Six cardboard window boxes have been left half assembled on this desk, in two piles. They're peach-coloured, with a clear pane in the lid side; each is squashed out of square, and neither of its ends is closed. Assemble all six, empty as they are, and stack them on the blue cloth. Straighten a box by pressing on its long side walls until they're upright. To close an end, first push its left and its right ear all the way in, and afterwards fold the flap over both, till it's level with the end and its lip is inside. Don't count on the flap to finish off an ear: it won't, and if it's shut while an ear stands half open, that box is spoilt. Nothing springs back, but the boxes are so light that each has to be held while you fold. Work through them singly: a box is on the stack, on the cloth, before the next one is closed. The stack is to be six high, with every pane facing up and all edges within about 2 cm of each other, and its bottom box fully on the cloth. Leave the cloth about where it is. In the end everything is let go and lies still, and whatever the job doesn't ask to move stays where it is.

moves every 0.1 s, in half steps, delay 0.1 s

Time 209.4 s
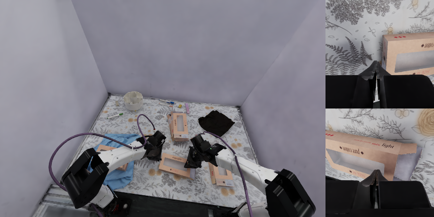C549 R542692311472594521591532476000 L498692323525592529596480479000

R481424464550520491530 L530406501506496496500
R466420419546512517540 L571444460492512494500
R467420407535510541532 L600482415474528493500
R480434441525514549540 L585516446452526487500
R479446461521514545536 L554534497433518482500
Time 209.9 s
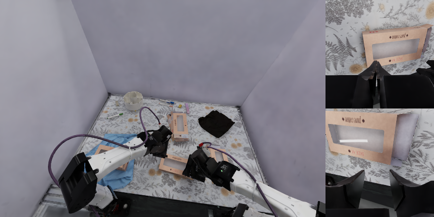C549 R543682295469585543588542479070 L514681319534592519591473470000

R473478477515508530521 L516546518446504487500
R476506491508508518509 L496548506466500495500
R482508508504510512500 L497530472484506496500
R480496515504508512500 L503514466490510496500
R474478519506506514500 L499512474492508496500
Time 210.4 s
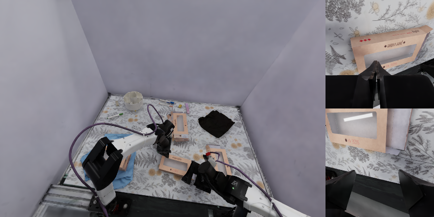C549 R543686291467583545586546479084 L514687323535594505592467479000

R474474517506504514500 L499510480494506496500
R476476515506504514500 L498510482494506496500
R476476513506504512500 L498510482494506496500
R480478513504502512500 L498508484494506496500
R484482508504502508500 L500504490
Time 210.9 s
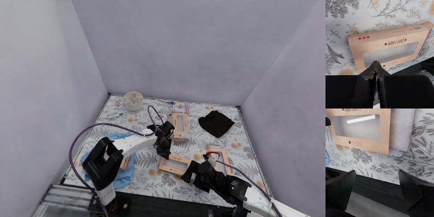C549 R541684292465581547584550478084 L514689320535594501591466478000

R490486508502500506500 L502498496
R492488506
R494490504
R494492502
R496492500
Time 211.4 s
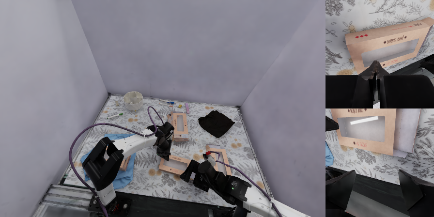C549 R540683293463579549583552479084 L515689320537593501591464477000

R498496500
hold
R500502496
R500502496
R502502496
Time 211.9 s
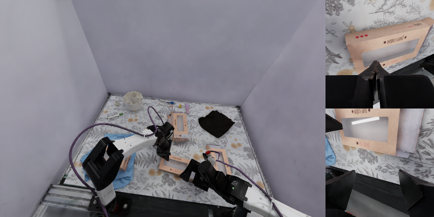C549 R539682293463579549583552479084 L515689320537593501591464477000

R502502498
R502502498
hold
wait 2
R496518496 L496508502500502498500
R492532494 L492516504498504494500
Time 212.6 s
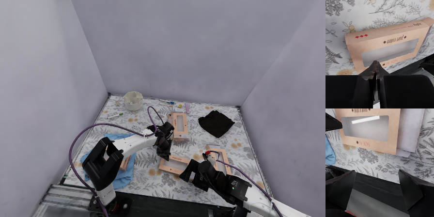C549 R539682293462579548583552479084 L514689320537593501591464477000

R492548492498496500500 L490526502498504496500
R496558490496490500500 L490528504498502498500
R498538514500492504500 L488528504498502504500
R495508540504494508500 L486528502498502508500
R498492562508498508500 L486520504500500506500
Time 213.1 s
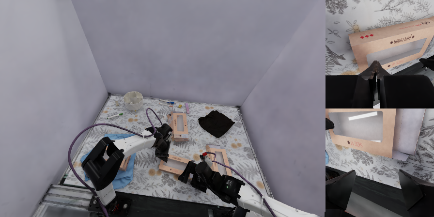C549 R539689294462581545583551479084 L512692319537593499590464476000

R500492564508498508500 L484516504
R491490554508498506500 L484520504502498508500
R487492544508498506500 L482524504502496512500
R473492533508500504500 L482524506502496512500
R465492531510502502500 L484522504502496512500
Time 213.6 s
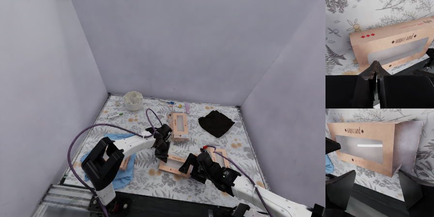C549 R539690304462580546582552477084 L512693319537593499590464475000

R457492525510502502500 L484522504502496512500
R455490521510500502500 L484522504502496512500
R458490511506492504500 L482522504502496512500
R460488503504484508500 L482522504500496512500
R496470518504484512500 L484522504500496512500
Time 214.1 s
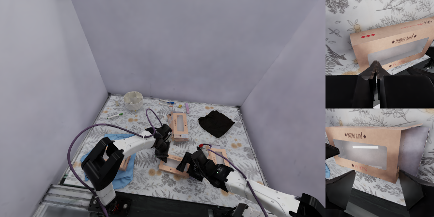C549 R538691305468583546586546477085 L512692319536593500590465476000

R533452533502486516500 L484522502500498512500
R542434575502490518500 L484522500500498510500
R545426605506494512500 L484522502500498510500
R523446617512492508500 L484522502500498510500
R513480618512492506500 L484520500500500510500
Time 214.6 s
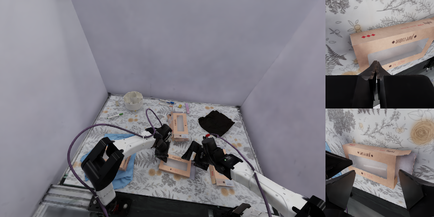C549 R545680325462578550581554478085 L512693319536593500591465476000

R514542564500494500500 L484522500500500510500
R513578524494496498500 L484522500500500510500
R498560484498498498500 L484522500500500510500
R491538462504502498500 L484520500500500510500
R483516446506502498500 L484520500500500510500
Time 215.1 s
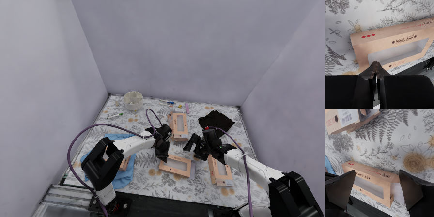C549 R548690329464581546582551475085 L512693319536593500591465476000

R477498445510502500500 L484520500500500510500
R477490459510504502500 L484522500500500510500
R479496469508506502500 L484522500500500510500
R474496491506506502500 L484522500500500510500
R464494505506506502500 L484522500500500510500
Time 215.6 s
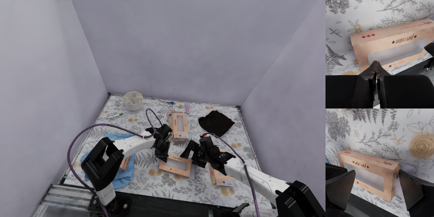C549 R543690321463580547583551478085 L512693319536593500591465476000

R462492511506504502500 L484520500500500510500
R462494517506504502500 L484520500500500510500
R468498505502500504500 L484520500500500510500
R476500493502498506500 L484520500500500510500
R513500466496498500500 L484522500500500510500
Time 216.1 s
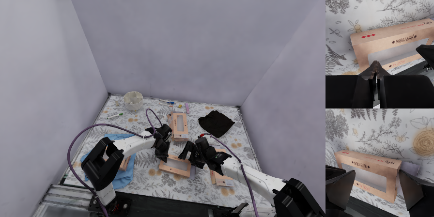C549 R542691320468582547585547476085 L512693319536593500591465476000

R550502439488500494500 L484522500500500510500
R564474434491502472495 L484520500500500510500
R572450440495502450495 L484520500500500510500
R579460450490500428489 L484522500500500510500
R587480450484500414492 L484522500500500510500
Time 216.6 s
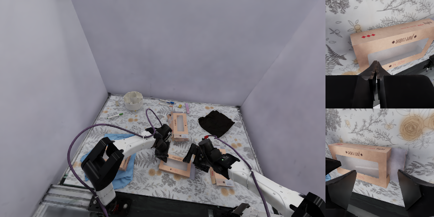C549 R548682314480587545591533476077 L512693319536593500591465476000

R579512454476502413488 L484520500500500510500
R567534458472502415493 L484520500500500510500
R547540469478502435495 L484520500500500510500
R535534477489502452500 L484522500500500510500
R534520483497504470500 L484522500500500510500
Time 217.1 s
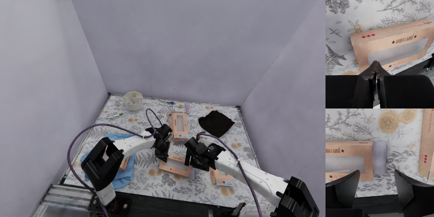C549 R553686309512594533597496477068 L512693319536593500591465476000

R526508489501504480500 L484520500500500510500
R522502495504504486500 L484520500500500510500
R518500496504504488500 L484522500500500510500
R516502496504504490500 L484520500500500510500
R516502494504504490500 L484520500500500510500
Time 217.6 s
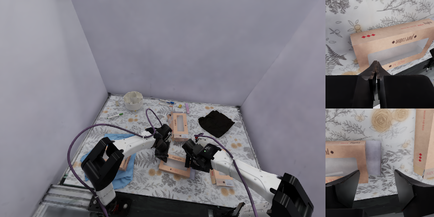C549 R554687309516593533597492476068 L512693319536593500591465476000

R514502494502502492500 L484522500500500510500
R512502494502502494500 L484522500500500510500
R510502496 L484520500500500510500
R508504496 L484520500500500510500
R506504494 L484522500500500510500
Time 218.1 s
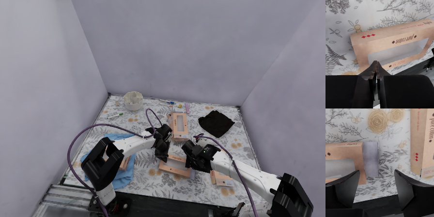C549 R556687308520592535596488474068 L512693319536593500591465476000

R504504494 L484522500500500510500
L484520500500500510500
L484520500500500510500
R498496500 L484520500500500510500
R498496500 L484522500500500510500
R496496502 L484522500500500510500
R498498500 L484520500500500510500
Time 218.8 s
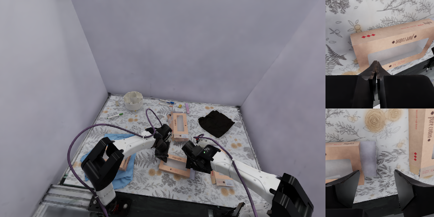C549 R556687308521592534596488474068 L512693319536593500591465476000

L484520500500500510500
L484522500500500510500
R500504502498500496479 L482520498500500510500
R504510502498500492479 L480520497500500510500
R506528500498500492477 L480520497500500510500
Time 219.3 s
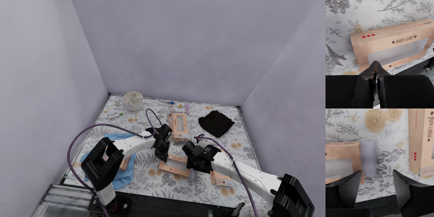C549 R556687308520592534596488475048 L512693319536593500590465476000

R508546498498500490491 L480520497500500510500
R508556498498500492494 L480520497498500512500
R504556502498500492500 L480522497498500512500
R496546508 L480520497498500512500
R490542512 L480522497498500512500
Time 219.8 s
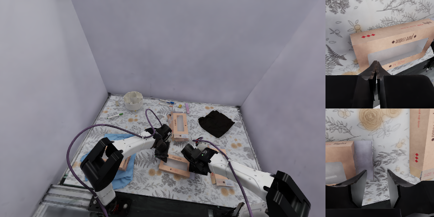C549 R558694306523592533596484476040 L512692319537593501590464476000

R494540508502502498495 L480520497498500512500
R500538506500502496495 L480522497498500512500
R496526510502502496480 L480520497498500512500
R488516516502502494483 L480522497498500512500
R490510514500502492470 L480522497498500512500
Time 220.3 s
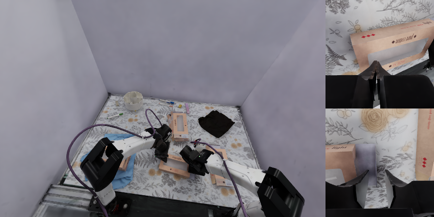C549 R557698307524591533596484476019 L512692319537593501590464476000

R494506510498502488481 L480520497498500512500
R498504508498502488489 L480520497498500512500
R500504506498502488500 L480520497498500512500
R498496506498502488500 L480522497498500512500
R496490508498502488500 L480522497498500512500
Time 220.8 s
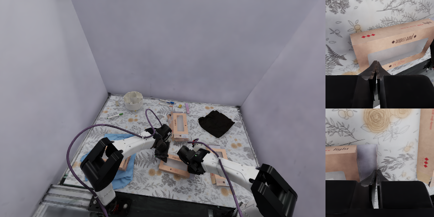C549 R556698307528591532595479476002 L512692319537593501590464476000

R488484510498502488499 L480520497498500512500
R484482512500502490499 L480522497498500512500
R480486513500502492499 L480522497498500512500
R476490513500502494499 L480522497498500512500
R472492513500502496514 L480520497498500512500
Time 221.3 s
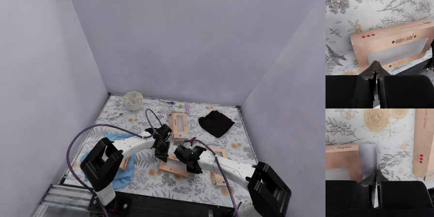C549 R555695307533589530593473476002 L512692319537593501590464476000

R470496513500502498508 L480520497498500512500
R464488511498500508507 L480520497498500512500
R464478507496498514500 L480520497498500512500
R460470507499496534500 L480522497498500512500
R456460507501494552500 L480522497498500512500
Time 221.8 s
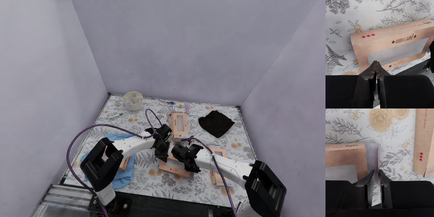C549 R552693308533590530594474477010 L512692319537593501590464476000

R482456508512498562491 L480520497498500512500
R512458508520504559491 L480520497498500512500
R516478506513502542500 L480520497498500512500
R498490508507498526500 L480522497498500512500
R478502513500494514500 L480520497498500512500
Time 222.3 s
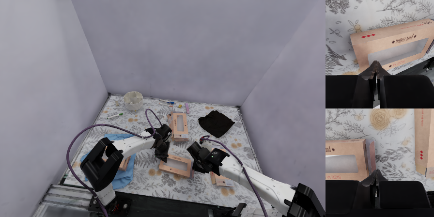C549 R555685308507592539596505471000 L512692319537593501590464476000

R480512509498492506500 L480520497498500512500
R486512504496494504500 L480520497498500512500
R490512504496494502500 L480522497498500512500
R492512502496496502500 L480522497498500512500
R494508500 L480522497498500512500
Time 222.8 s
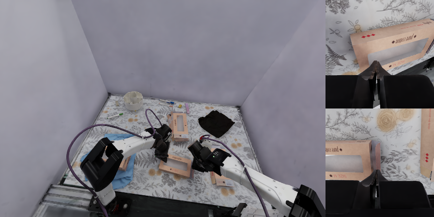C549 R553686309504592539596507474000 L512692319537593501590464476000

L480522497498500512500
L480520497498500512500
L480520497498500512500
L480520497498500512500
L480520497498500512500
R496510502 L480522497498500512500
R490520504500502502500 L480522497498500512500
R492528502 L480520497498500512500
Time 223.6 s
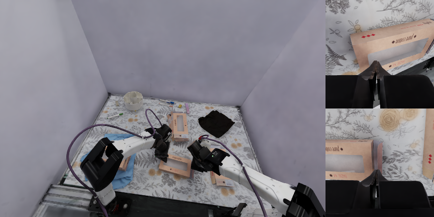C549 R552687309503592538596508475000 L512692319537593501590464476000

R494530502 L480520497498500512500
R496522502500502502500 L480522497498500512500
R494518506 L480522497498500512500
R494516504 L480522497498500512500
R498516502 L480520497498500512500
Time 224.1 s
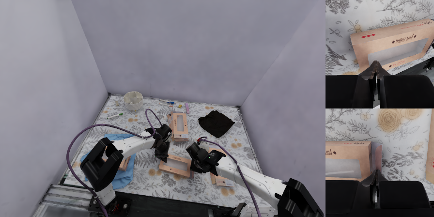C549 R552693308503593537597507475000 L512692319537593501590464476000

R498508502 L480522497498500512500
R500500504504502504500 L480520497498500512500
R498498504 L480522497498500512500
L480520497498500512500
R496498504 L480522497498500512500
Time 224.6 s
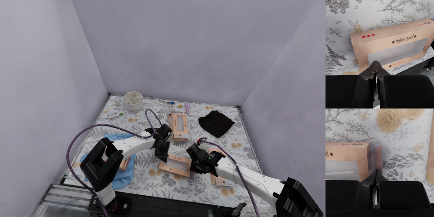C549 R553694308504593537597506475000 L512692319537593501590464476000

R492496504504500506500 L480520497498500512500
R492496504504500506500 L480520497498500512500
R490494504502500506500 L480520497498500512500
R490494506 L480520497498500512500
R490494506 L480522497498500512500
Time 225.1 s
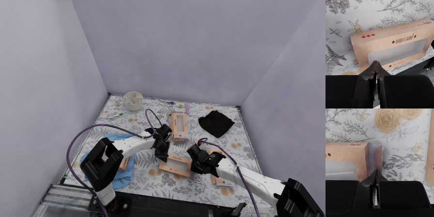C549 R553694308503592538596507475000 L512692319537593501590464476000

R492494504 L480520497498500512500
R492494504 L480520497498500512500
R494494504 L480520497498500512500
R494496504 L480520497498500512500
R494494504 L480522497498500512500
R496474498500496508500 L480520497498500512500
R496452492498492514500 L480522497498500512500
R496444494505492532530 L480520497498500512500
R506444498511492542530 L480520497498500512500
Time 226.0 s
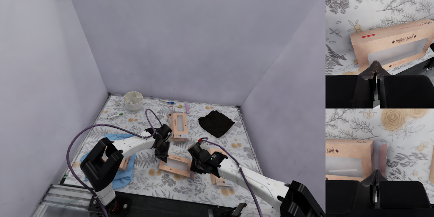C549 R550689309493592539596518476004 L512692319537593501590464476000

R524472495513498546540 L480522497498500512500
R534502487511500546532 L480520497498500512500
R522522489507502538540 L480520497498500512500
R506524496507504534536 L480522497498500512500
R482528502506500518521 L480522497498500512500
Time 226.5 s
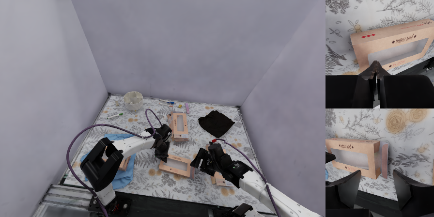C549 R554685310469581549584548475076 L512692319537593501590464476000

R474536505502500506509 L480522497498500512500
R480542505 L480520497498500512500
R490552500496502494500 L480520497498500512500
R504556494496506492500 L480520497498500512500
R510552492496506492500 L480522497498500512500
